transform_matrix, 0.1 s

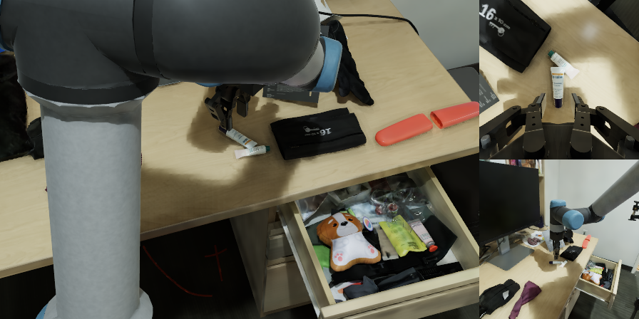R 520 -182 68, 0 0 -100, -55 83 0, 38. Camera -194 32 851, 60 -19 -78, -30 -95 0
matrix: -0.833 -0.553 -0.004 0.520 -0.553 0.833 -0.003 -0.182 0.005 0.000 -1.000 0.068; gripper: 0.038

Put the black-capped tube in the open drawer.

matrix: -0.826 -0.564 -0.006 0.520 -0.564 0.826 -0.001 -0.182 0.006 0.002 -1.000 0.063
